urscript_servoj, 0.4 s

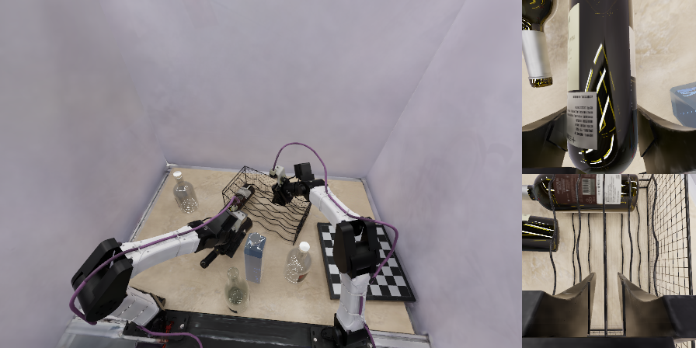R joints 17 117 98 -29 -34 -33, 468 -69 147, 33 71 -62, 90 -43 -1, 30. L joints -38 86 52 -27 -10 -7, 273 120 77, 48 -17 -86, -46 -88 -9, 74. Camera -94 -27 873, 70 3 -72, 8 -100 3
servoj([0.3054, 2.0467, 1.7085, -0.5081, -0.5975, -0.5807]) # right
rq_move(166) # right
servoj([-0.6692, 1.5019, 0.9095, -0.4638, -0.1738, -0.1201]) # left
rq_move(40) # left

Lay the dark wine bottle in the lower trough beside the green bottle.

servoj([0.3041, 2.0421, 1.7007, -0.5105, -0.5961, -0.5813]) # right
rq_move(167) # right
servoj([-0.6534, 1.5359, 0.9687, -0.4081, -0.1798, -0.0977]) # left
rq_move(159) # left
